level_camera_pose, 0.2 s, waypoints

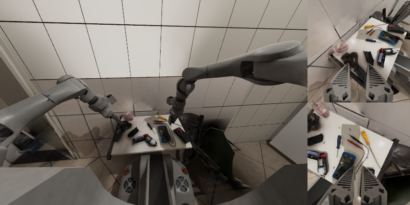R 144 515 563, -10 98 16, 82 0 57, 25. L -253 473 541, 34 88 32, 68 0 -73, 65. Base. Camera 607, 0 50 86, 100 -1 0
R536629391490598516582500557025 L437618385534588532568500427065 B500500500

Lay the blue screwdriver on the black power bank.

R530629391489598517583500556027
